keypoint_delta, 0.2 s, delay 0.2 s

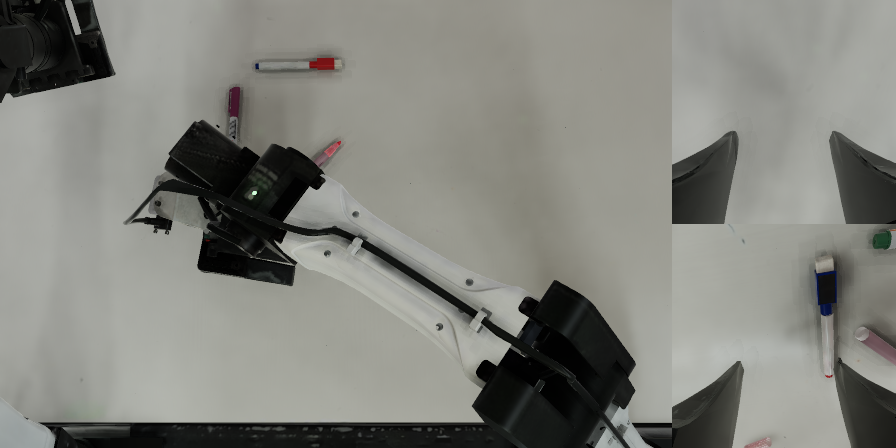R -69 708 117, -25 97 3, 14 0 99, 67. L -318 688 322, -10 87 49, 97 -1 22, 67. Camera 752, 0 98 19, 100 0 0

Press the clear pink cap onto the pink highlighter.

R540488480459494532509490527 L556502479524502489511502512
